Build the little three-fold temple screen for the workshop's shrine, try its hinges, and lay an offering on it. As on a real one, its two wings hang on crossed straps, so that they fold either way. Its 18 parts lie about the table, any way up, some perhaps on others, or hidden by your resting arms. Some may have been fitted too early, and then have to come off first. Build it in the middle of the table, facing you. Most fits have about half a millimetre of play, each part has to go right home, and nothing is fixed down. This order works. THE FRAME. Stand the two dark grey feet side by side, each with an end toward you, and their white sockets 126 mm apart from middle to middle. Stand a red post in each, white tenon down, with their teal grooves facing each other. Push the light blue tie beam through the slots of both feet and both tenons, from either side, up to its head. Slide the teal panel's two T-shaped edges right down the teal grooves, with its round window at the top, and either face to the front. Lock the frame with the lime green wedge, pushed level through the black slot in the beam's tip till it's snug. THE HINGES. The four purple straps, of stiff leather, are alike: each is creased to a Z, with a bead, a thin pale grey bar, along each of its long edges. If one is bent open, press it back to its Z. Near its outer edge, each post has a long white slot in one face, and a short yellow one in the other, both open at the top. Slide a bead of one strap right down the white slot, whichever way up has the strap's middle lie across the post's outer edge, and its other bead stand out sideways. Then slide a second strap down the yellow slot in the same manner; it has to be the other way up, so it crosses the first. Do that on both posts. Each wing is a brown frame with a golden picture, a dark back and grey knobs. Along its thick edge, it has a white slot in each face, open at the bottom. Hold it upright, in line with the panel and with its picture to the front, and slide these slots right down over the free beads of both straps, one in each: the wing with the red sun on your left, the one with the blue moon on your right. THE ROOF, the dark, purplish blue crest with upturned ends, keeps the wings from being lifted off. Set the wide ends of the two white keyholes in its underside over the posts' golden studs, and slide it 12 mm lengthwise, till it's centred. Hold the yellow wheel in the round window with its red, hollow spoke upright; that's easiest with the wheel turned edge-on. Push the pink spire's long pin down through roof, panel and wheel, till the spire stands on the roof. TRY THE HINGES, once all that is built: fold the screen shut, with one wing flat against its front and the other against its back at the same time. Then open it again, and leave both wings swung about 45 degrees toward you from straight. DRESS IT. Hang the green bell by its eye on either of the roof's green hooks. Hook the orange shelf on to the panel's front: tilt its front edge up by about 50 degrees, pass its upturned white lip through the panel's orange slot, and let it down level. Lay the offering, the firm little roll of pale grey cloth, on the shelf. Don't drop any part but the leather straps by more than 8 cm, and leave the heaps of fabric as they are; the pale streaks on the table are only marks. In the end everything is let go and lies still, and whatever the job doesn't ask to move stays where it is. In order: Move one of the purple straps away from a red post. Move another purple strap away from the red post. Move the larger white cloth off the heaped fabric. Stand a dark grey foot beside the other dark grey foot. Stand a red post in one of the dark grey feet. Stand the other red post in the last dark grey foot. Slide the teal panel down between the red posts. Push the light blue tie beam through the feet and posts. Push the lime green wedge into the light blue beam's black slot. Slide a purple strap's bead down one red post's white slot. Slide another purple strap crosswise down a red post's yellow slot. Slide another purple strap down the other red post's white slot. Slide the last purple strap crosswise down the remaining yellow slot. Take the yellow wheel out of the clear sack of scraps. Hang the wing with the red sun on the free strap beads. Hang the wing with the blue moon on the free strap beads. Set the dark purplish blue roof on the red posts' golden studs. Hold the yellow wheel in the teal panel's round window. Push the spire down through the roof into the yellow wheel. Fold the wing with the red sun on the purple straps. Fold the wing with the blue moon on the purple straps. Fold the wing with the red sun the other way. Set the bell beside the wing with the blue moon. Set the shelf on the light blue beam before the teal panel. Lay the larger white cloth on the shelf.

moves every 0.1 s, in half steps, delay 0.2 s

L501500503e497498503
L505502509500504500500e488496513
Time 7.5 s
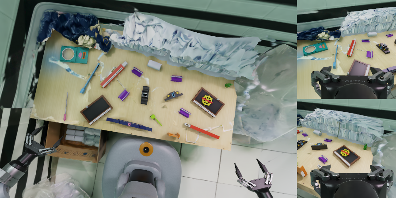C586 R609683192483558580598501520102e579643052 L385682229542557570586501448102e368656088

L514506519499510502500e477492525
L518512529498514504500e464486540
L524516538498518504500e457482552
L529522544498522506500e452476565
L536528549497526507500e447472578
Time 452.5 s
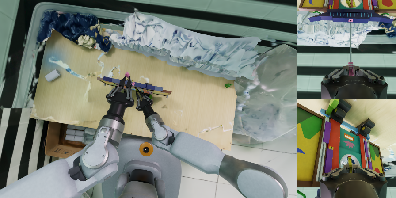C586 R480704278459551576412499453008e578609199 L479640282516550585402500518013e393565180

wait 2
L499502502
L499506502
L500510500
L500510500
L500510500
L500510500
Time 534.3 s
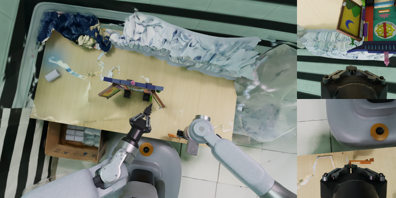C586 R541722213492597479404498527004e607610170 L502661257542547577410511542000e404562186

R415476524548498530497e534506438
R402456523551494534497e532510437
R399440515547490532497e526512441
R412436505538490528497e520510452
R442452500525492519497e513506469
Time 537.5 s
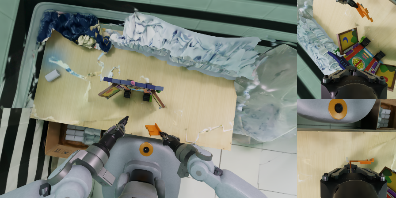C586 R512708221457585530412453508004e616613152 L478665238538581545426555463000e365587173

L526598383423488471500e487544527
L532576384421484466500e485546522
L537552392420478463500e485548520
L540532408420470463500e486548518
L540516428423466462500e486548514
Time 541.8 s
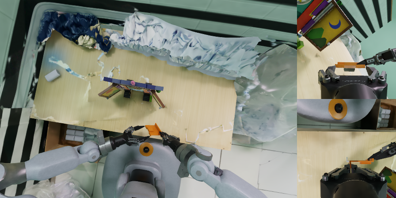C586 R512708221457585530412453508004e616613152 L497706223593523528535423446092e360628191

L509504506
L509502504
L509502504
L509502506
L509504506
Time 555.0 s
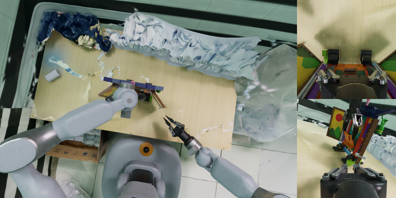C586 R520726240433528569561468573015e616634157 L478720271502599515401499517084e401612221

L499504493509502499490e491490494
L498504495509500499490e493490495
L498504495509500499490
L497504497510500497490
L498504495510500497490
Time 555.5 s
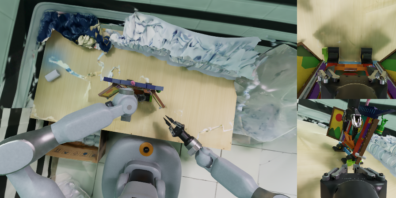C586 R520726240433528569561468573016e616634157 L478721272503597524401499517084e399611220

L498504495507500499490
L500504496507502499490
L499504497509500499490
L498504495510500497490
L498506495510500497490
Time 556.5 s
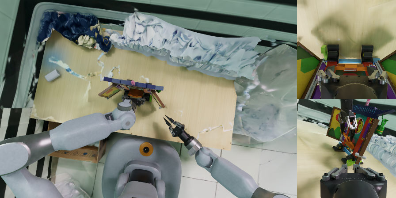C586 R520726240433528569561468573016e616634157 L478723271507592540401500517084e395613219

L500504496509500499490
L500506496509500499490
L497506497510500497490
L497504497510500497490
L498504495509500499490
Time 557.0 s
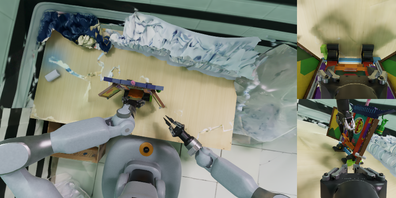C586 R520726240433528569561468573016e616634157 L478723270508588547401500517084e393614218

L499504497509500499490
L497506497509502499490
L498506495510502497490
L498506495508500497490
L500506496507500499490
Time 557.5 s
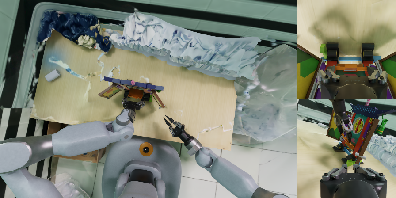C586 R520726240433528569561468573016e616634157 L478724270509583555401500517084e393616218

L499506497509500499490
L499506497509500499490
L497506497507500499490
L499506497507500499490
L499506497509500499490
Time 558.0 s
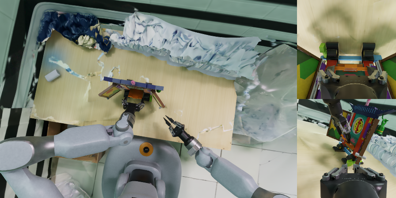C586 R520726240433528569561468573016e616634157 L478725270511578561401500517084e393617219

L499506497509500499490
L499506497509500499490
L499506497509500499490
L497508497507500499490
L497506497507500499490
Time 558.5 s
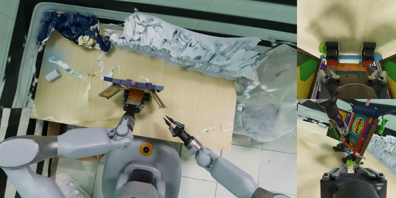C586 R520726240433528569561468573016e616634157 L478727269511573568401500517084e394620219

L499506497509500499490
L499506497509500499490
L499508497507500499490
L499508497507500499490
L497506497509500499490e494526500
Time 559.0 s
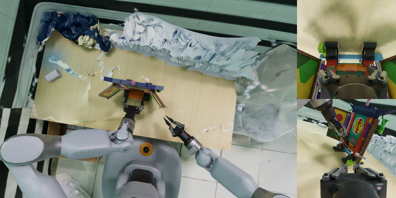C586 R520726240433528569561468573016e616634157 L478728269512567573401500517084e395622220

L497506497507500499490e490530498
L499506497505500498490
L501504498507500499490
L499506497507500499490
L499506497505500498490e491528496
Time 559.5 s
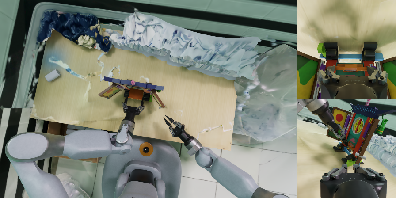C586 R520726240433528569561468573016e616634157 L477729269513562578401500517084e394627221

L499506497504500500490e487530495
L499506497505500498490
L498506499507500499490
L498506499507500499490
L499506497504500500490
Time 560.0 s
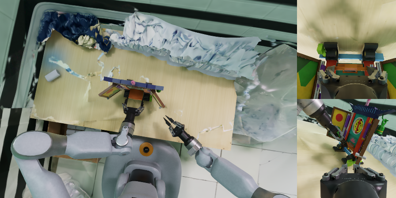C586 R520726240433528569561468573016e616634157 L477730269514557581401501517084e394632221

L499506497e494516498
Le493514497
hold
hold
hold
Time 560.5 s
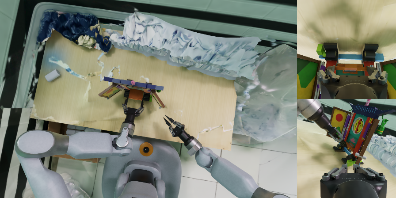C586 R520726240433528569561468573016e616634157 L477730269514555582401501517084e394635221

L500500500500500500515
L500500500500500500515
L501498498500500500513
L499498497500500500505
L494480472
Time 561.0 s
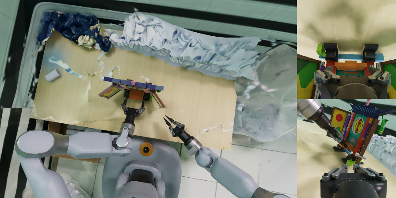C586 R520726240433528569561468573016e616634157 L477730269514555582401501517097e394634221

L490462446
L498474458e482498491
L500492483e488506493
hold
hold
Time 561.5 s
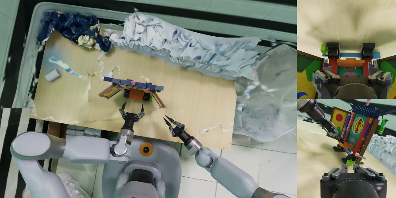C586 R520726240433528569561468573016e616634157 L476726262514555582401501517098e391633219

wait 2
L494484509e493490497
L480448522498494504500e477464486
L468398537500490506500e459434473
L467356538503492503500e445414456
L466334525501496503500e434408439
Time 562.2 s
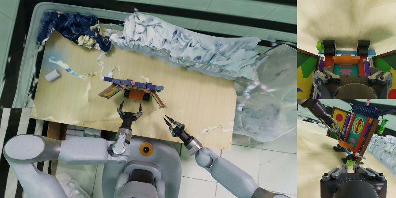C586 R520726240433528569561468573016e616634157 L471717265509557581401497513098e386627215

L472332504e432416427
L485342490503504497500e439434428
L493378480503506497500e452454437
L500420485e473474461
L501466492e489490485
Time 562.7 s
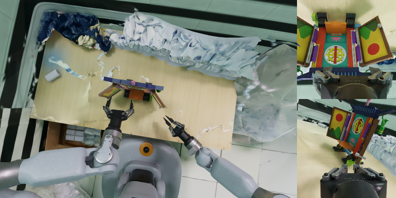C586 R520726240433528569561468573016e616634157 L464681265508558581401496512098e373610202

L501492498
hold
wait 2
L479500513498498506500e495496491
L425502541491488516500e483488474
L362500569486476523500e469484453
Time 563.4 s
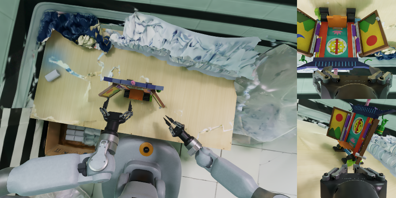C586 R520726240433528569561468573016e616634157 L463677265508558581401495513098e369607196

L322494577481470525500e461484441
L314492560477468519500e463488437
L339488540480474511500e468492446
L396492522487484505500e478498463
L455494510496492500500e493500486
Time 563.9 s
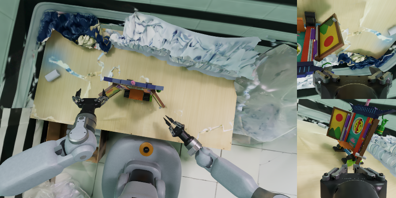C586 R520726240433528569561468573016e616634157 L424677278479571567403477495098e362604186

L490498503
hold
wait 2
L496508505498498499500e501500503
L487528516493494495500e503502508
L473558530489490489500e504506512
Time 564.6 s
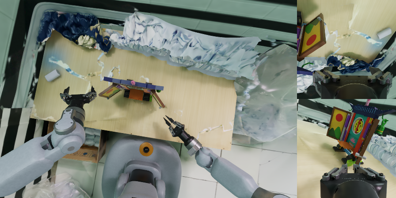C586 R520726240433528569561468573016e616634157 L418676279477573565403476492098e361605183

L450584542486486486500e505512515
L428606549483480482500e505516519
L406620555483476482500e507520525
L383630554485472483500e508522527
L363632550489470485500e510526528
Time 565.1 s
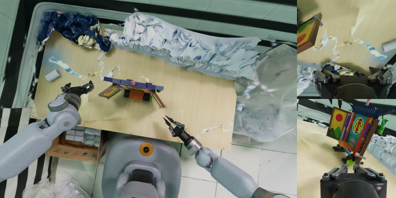C586 R520726240433528569561468573016e616634157 L406698290482583553402490482098e362608187

L346626543492470488500e508528527
L335614534495472491500e509530525
L329598528500476496500e510530523
L333578518502478501500e509528521
L347560511503482503500e508526518
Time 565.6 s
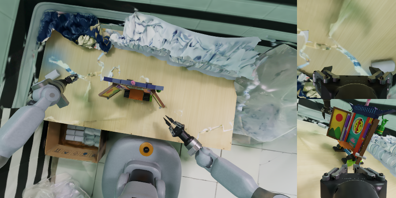C586 R520726240433528569561468573016e616634157 L371728301482588544408501461098e364614193

L373540509505488504500e507522516
L402526503503490503500e504518510
L441514502501494503500e503512508
L478504502e503504503
hold
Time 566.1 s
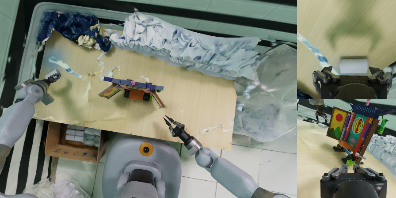C586 R520726240433528569561468573016e616634157 L343738303476586544413500451098e365619196

hold
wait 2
L498506506505492504500
L494512510509484506500
L499522508503492503500
L497522507
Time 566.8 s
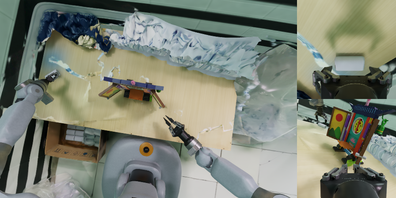C586 R520726240433528569561468573016e616634157 L342739304471584546416500446098e366620198

L492516510
L495508507
L498506506
L498508506
L496510505
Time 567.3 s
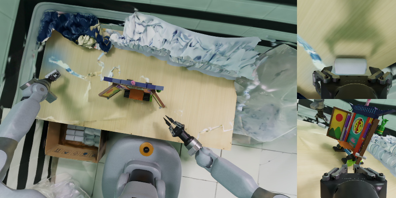C586 R520726240433528569561468573016e616634157 L341742306470584545416499445098e369623201

L496508505
L498508506
L498508506
L498506504
L499502502500500500460
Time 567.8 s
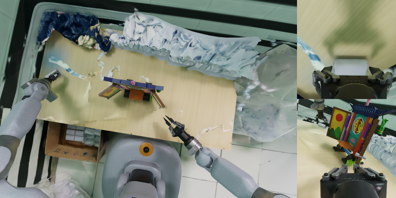C586 R520726240433528569561468573016e616634157 L340745307470584545416499446098e370624202

L502500501500500500460
L500500500500500500460
L500502500500500500460
L500500500500500500460
L500500500500500500460
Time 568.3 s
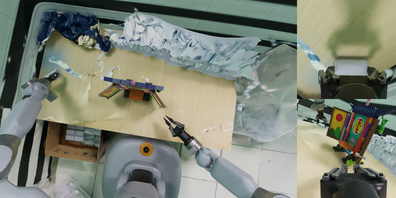C586 R520726240433528569561468573016e616634157 L340745307470584545416499445081e370624203

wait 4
L504490502e499492497
L516458504e495472491
L527418507501498498490e490448481
L540386508e489432469
L546372499e486424460
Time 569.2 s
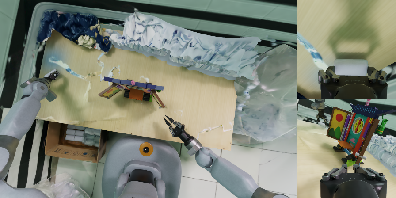C586 R520726240433528569561468573016e616634157 L343737308470584544417499445081e369619200

L546372488e485426453
L541384480e485436451
L532408479500502500490e487452458
L521444485e492472473
L509480493e496490488
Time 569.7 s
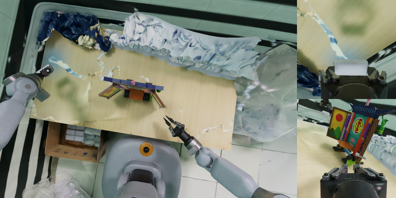C586 R520726240433528569561468573016e616634157 L353708305470584545417499445081e366605192

L500500496
L497502497
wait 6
L523490503502504501490e501494498
L580464511503512497490e508478497
L656430514506522496490e519456495
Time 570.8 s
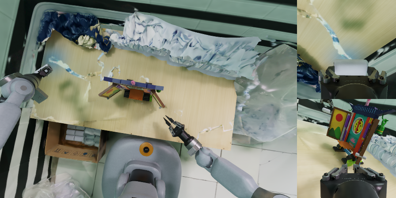C586 R520726240433528569561468573016e616634157 L355705304470584545416499446081e367599189

L715398508509532495490e528438490
L743384480510540497490e534426481
L733384448509540504490e535422471
L707400420506538507490e533426466
L666422410504534510490e530436463
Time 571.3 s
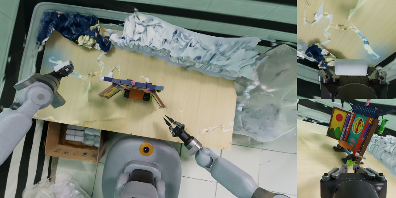C586 R520726240433528569561468573016e616634157 L404681300485581556405503469081e372587185

L617446418504526510490e524450467
L569470446503516508490e515468478
L527490476501506503490e507488492
L507498494
hold
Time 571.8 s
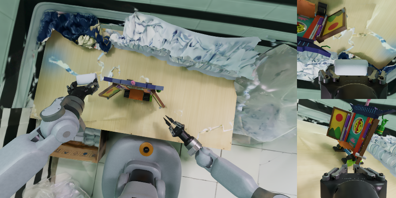C586 R520726240433528569561468573016e616634157 L429669284490579560401497488081e378576179

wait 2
L536504485500506500490e506498507
L615514439501518498490e518494520
L692528377499534497490e533492535
L711542327494542500490e541494543
L671544319493540501490e537498541
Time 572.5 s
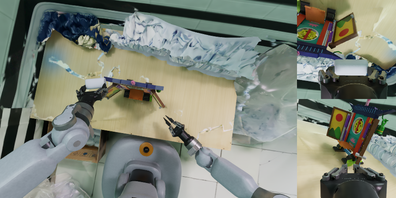C586 R520726240433528569561468573016e616634157 L450671273498579562400499498081e380575182

L604532367496530500490e525502529
L542514439498514499490e510502513
L510504485
hold
hold
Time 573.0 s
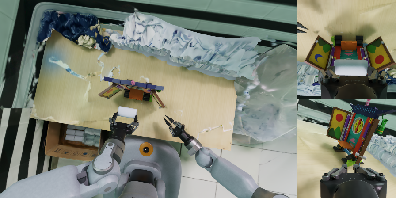C586 R520726240433528569561468573016e616634157 L473677247510581558402500518081e386574188

hold
L503516514e515502517
L510558549498496499490e539514553
L512616587496492498490e570534593
L511664601496494500490e591560617
L505688593498498504490e593582616
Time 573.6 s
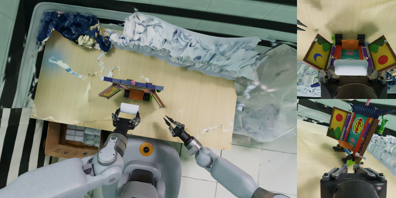C586 R520726240433528569561468573016e616634157 L476688257511580559401501516081e393578197

L503674568500502504490e582586596
L499620534498504504490e554562559
L497550514e521528522
L498510506
hold
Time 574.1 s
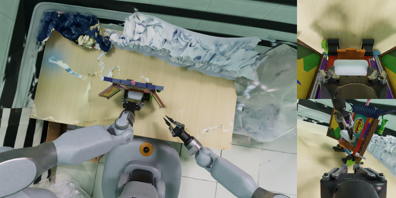C586 R520726240433528569561468573016e616634157 L478721271510581558402499518081e409592216

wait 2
L499502502495500502490
L498502499490498504490
L502504505
L504508510
L501516507
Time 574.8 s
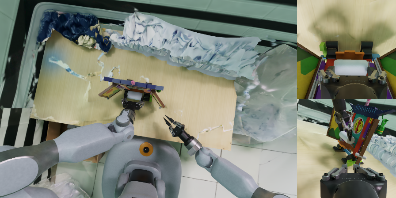C586 R520726240433528569561468573016e616634157 L478722271508583555401498517081e410593217

L501516507
L500510506
L500510504
L500510504
L500510504
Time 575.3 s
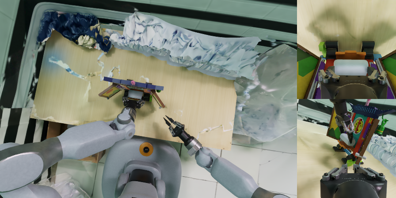C586 R520726240433528569561468573016e616634157 L478725272508583555401498517081e412595218

L500508504
L498506504
L499506502
L499504502
L500504500
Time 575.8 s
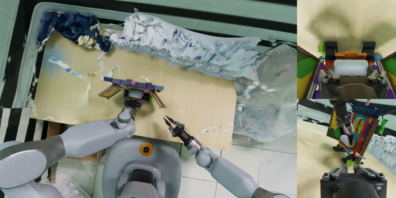C586 R520726240433528569561468573016e616634157 L478727273508583555401498517081e412596219

hold
hold
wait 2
L500500500500500500521
L500500500500500500521
L501498498500500500517
